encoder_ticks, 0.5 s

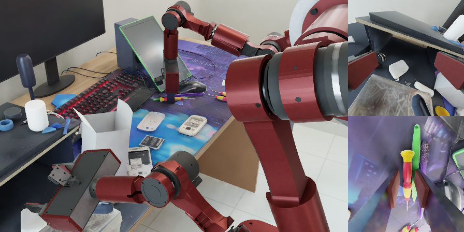R joints 145 -97 -96 -51 -4 104 -27, 571 -228 15, 6 -8 -99, 57 -82 10, 24. L joints -68 -97 104 -140 20 53 -24, 467 432 147, 93 3 -38, 14 -95 28, 92. Camera -88 859 716, 44 -73 -52, -86 -51 0
3703,947,954,1466,1999,3232,1740,24,1271,949,3232,451,2275,2646,1774,92

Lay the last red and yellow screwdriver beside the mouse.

3704,947,954,1465,1997,3229,1739,0,1269,951,3232,447,2273,2651,1773,92
